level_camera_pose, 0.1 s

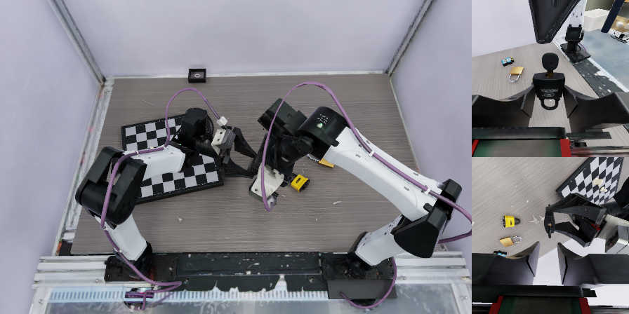R 64 703 397, -38 92 12, -85 -39 35, 39. L 25 782 418, 94 6 -33, -33 6 -94, 53. Camera 953, -2 87 49, 100 3 0
R516676349462592512415461535039 L506695355594506467467506406053

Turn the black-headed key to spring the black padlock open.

R516675350462592513415460535039 L506695355594506467467506406013
